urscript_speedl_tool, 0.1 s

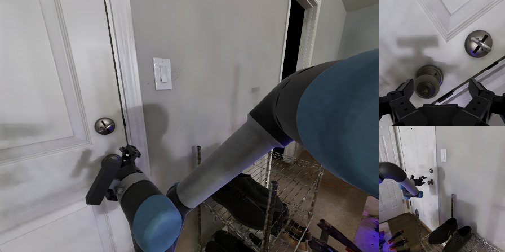R -240 223 407, -64 0 77, 45 -81 37, 85. Camera 466, -1 26 97, 100 4 0

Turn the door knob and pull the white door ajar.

speedl(in_tool([-0.050, -0.050, -0.014, -0.02, 0.01, 0.38]), a=5)
rq_move(0)
